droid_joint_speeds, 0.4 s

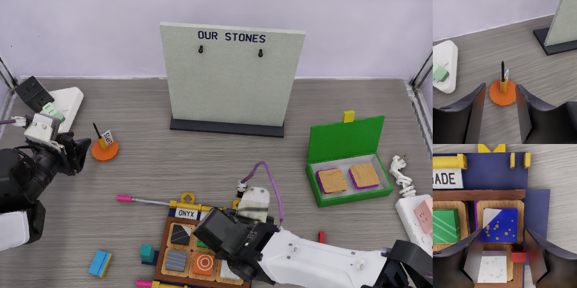R joints 53 103 59 -27 31 57, 262 -59 33, 58 -8 -81, -16 -99 -1, 50. L joints 9 102 40 55 29 4, 468 299 140, 93 -34 -11, -35 -94 -1, 35. Camera -11 2 861, 54 -1 -84, -1 -100 1

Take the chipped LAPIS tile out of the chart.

[-0.12, -0.17, -0.19, 0.08, -0.03, -0.13, 0.42, 0.00, 0.00, 0.00, 0.00, 0.00, 0.00, 0.59]
